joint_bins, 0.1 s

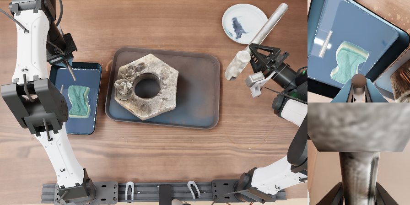R joints -25 102 39 64 -70 -89, 406 -263 218, 71 70 1, -1 0 100, 31. L joints 8 129 125 -94 1 -16, 401 310 152, -13 -4 -99, 43 -90 -2, 12. Camera 28 40 913, 30 -1 -95, -2 -100 1

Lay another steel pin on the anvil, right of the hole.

128 128 128 128 128 128 0 122 129 129 129 131 111 0
